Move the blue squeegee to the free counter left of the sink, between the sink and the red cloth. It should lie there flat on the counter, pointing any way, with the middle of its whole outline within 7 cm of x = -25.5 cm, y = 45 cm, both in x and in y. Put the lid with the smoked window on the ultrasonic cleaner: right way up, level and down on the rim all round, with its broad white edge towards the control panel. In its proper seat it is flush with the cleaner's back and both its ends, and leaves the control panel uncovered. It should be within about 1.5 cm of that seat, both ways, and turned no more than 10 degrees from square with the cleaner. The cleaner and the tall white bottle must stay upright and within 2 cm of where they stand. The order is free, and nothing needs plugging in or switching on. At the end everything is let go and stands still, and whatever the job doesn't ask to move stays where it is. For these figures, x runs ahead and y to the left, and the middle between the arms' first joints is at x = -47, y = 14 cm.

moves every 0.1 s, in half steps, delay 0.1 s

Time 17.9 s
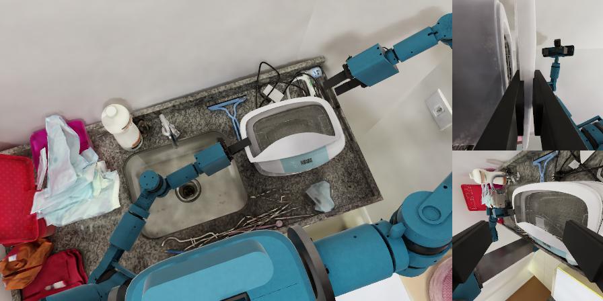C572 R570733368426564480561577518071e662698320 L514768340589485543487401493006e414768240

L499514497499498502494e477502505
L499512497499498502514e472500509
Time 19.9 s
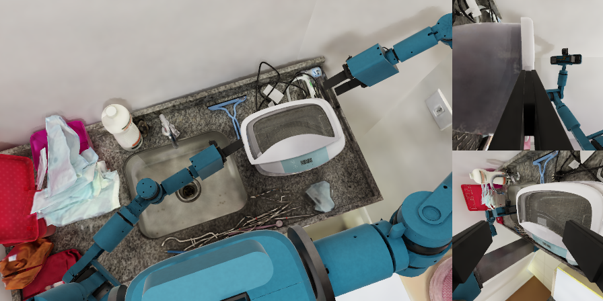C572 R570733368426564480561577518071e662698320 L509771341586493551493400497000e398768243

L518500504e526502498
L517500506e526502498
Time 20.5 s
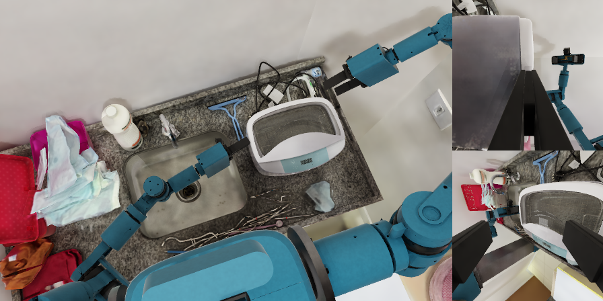C572 R570733368426564480561577518071e662698320 L513771342586493551494400496000e403768244

hold
R487504502501500496500 L493500496
R473508506503500492500 L488502492
R458510507504500487500 L495492484511506506500
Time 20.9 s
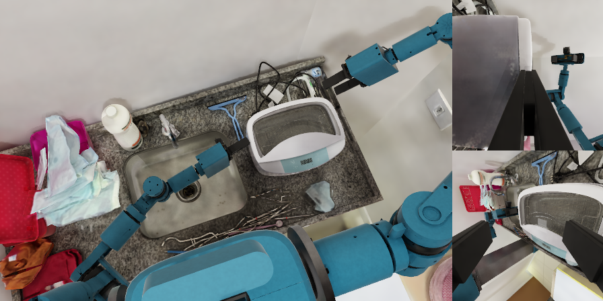C572 R568733369428566481564575519071e661698321 L512771341586493551494400496000e402768243

R445514507506500483500e458522543 L501482477520512511500
R431518511508498482500e444526555 L504476470529516514500
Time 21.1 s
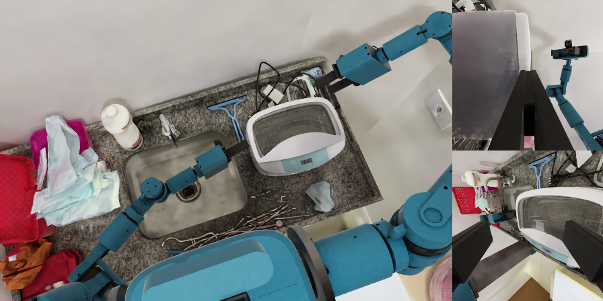C572 R562735370433572483569569519071e656700326 L513769339588492547497401490000e400768244

R418522511509496480500 L504470463538520519500e482494511
R415520509510496476500 L496472463539518522514
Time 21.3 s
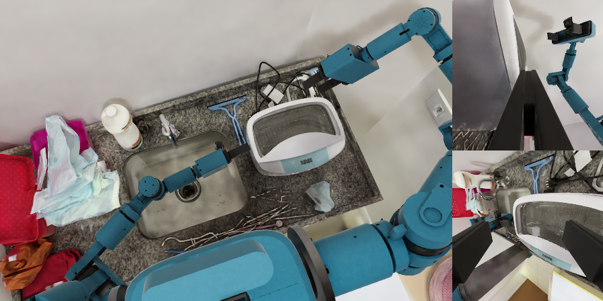C572 R554738371439578485575563522071e650701332 L513766334592493538503403475000e398767245

R414518511510498476500 L488474466542516520507
R413518513510498476494e389530566 L479484470541516522500
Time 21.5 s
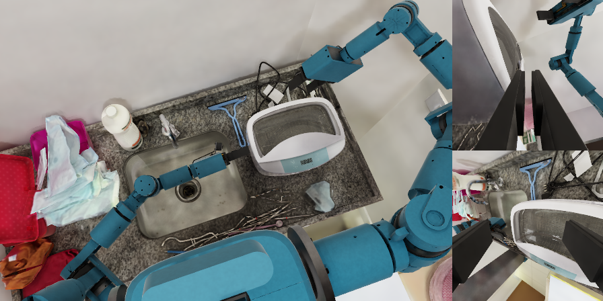C572 R545741373447584488581554524071e640702340 L512763331595495531508409459008e394766247

R412524511510498476494 L471492473542512525500
R410524510510496476495 L461502478541506528513e465500490
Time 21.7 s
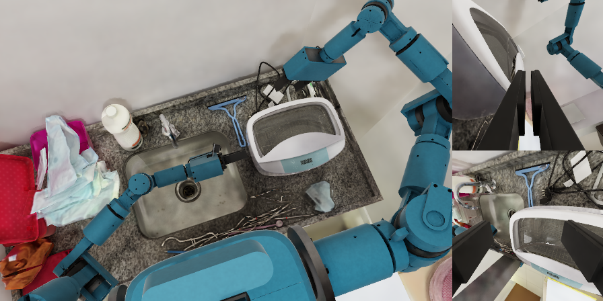C572 R536743374455589491585545526066e628704346 L509762328597499526514418444005e390765248

R415526509508496475500e365530544 L451510482539504530513e467506478
R415532508508498477500 L448518487537498529511
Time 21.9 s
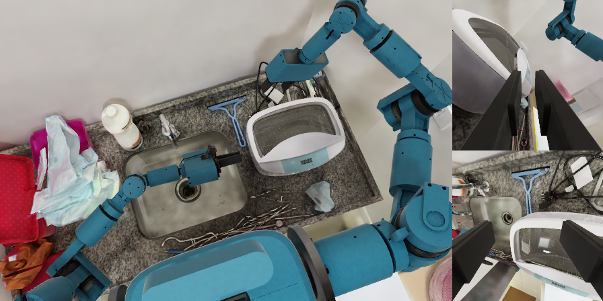C572 R527746376465594494589535529064e614707351 L504762326597506524522430432017e385765247

R417538508510498478500 L444526492533492532507
R425546509510498478495 L446532490525492532508e484518453
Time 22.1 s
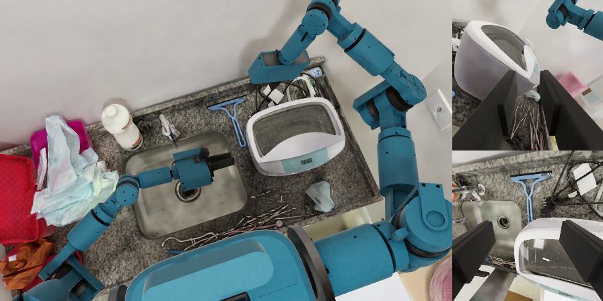C572 R519751377473596497592526530064e601708354 L497765326595515529532443424023e381765243

R428554508507498479495 L448532491522490528506e512528439
R442564508506498481500 L451536496518484527508
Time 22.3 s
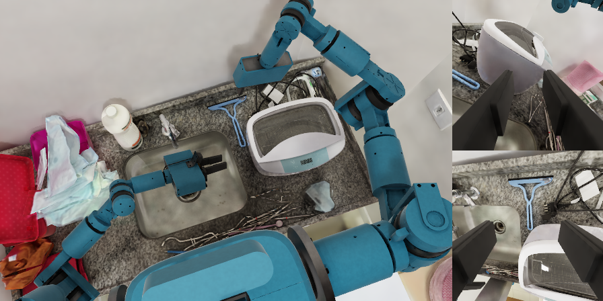C572 R511757378481598500593518531061e590709354 L492768325591523534541455421029e380768238

R454570506506498483500 L453536495516482528506
R469578504504500487500e441540480 L452540492515480532508
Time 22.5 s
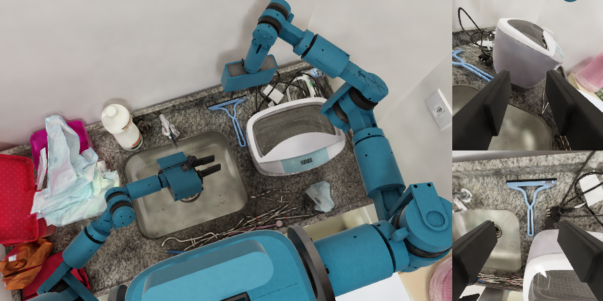C572 R507764379488599502594510531060e582711354 L486772325585530542551465421035e382770231

R482584504503500491500e458552475 L454544491511476535506e568532417
R487580500502498494495 L460544487508474534505e595530412
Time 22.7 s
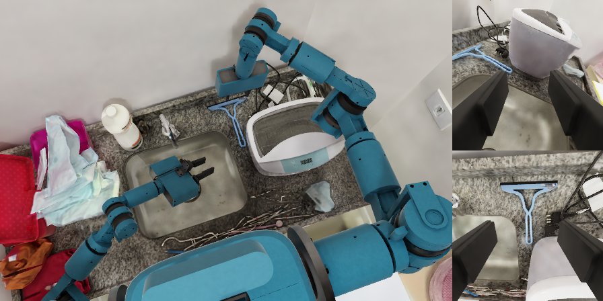C572 R505773380492600504595506531060e577715352 L480778324576540551562478425040e389773223

R494572500502500494495 L463544485506472534500
R496558501500500494500 L472538484503474528500
